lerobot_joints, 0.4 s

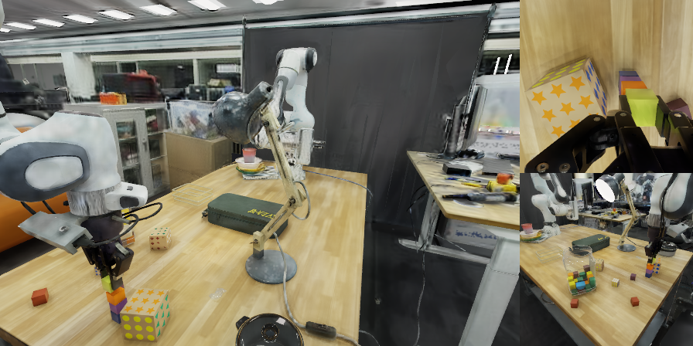R joints -4 14 4 -155 -2 170 -4, 396 -2 105, -1 0 -100, -5 100 0, 26. Camera 155 -488 490, 83 46 -30, 49 -87 2
{"j1.pos": -4.4, "j2.pos": 14.2, "j3.pos": 3.7, "j4.pos": -155.2, "j5.pos": -1.6, "j6.pos": 169.8, "j7.pos": -3.8, "grip.pos": 29}

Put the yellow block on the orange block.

{"j1.pos": -3.8, "j2.pos": 16.4, "j3.pos": 2.9, "j4.pos": -154.3, "j5.pos": -2.2, "j6.pos": 171.3, "j7.pos": -3.3, "grip.pos": 0}
